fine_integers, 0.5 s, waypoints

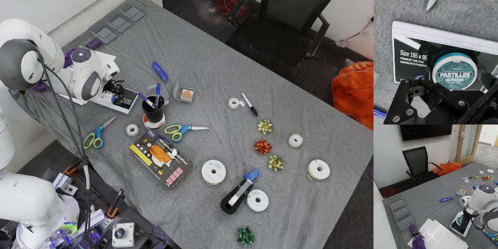R 487 270 29, 16 9 -98, -49 87 0, 88. Camera 193 -443 1052, 35 29 -89, 64 -77 0
48663,27017,2905,-7423,28691,699,8800

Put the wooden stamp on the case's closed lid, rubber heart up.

48469,26918,2906,-7438,28759,618,8800
